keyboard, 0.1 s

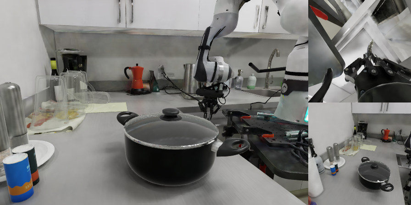R 310 326 991, -5 100 0, -85 -4 52, 21. Camera 282, 0 23 97, 100 0 0

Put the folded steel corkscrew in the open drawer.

> d2 f13 x20
